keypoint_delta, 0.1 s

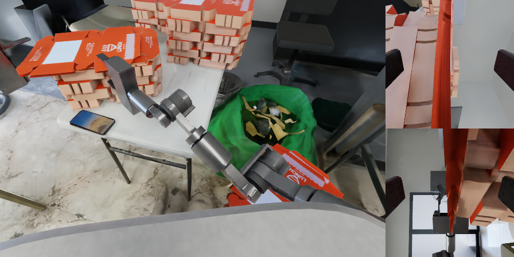R -299 365 565, -68 0 73, 0 100 0, 93. L -617 366 684, 54 0 84, 1 -100 0, 94. Base. Head -6 50. Camera 564, 0 77 64, 100 0 0

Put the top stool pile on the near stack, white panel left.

R501499497500496500499505500 L501500497501497499501506499
